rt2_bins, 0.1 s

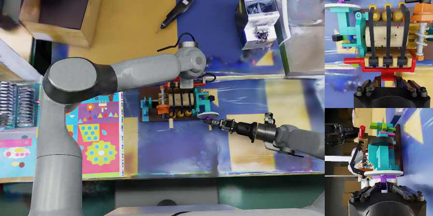R 370 -154 61, 28 94 -21, 0 -22 -98, 13. L 547 -57 115, 23 0 -97, -1 100 0, 30. Camera 136 23 1135, 26 -1 -96, -3 -100 0

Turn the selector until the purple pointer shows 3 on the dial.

0 128 128 128 139 129 128 255 128 128 128 128 128 128 255
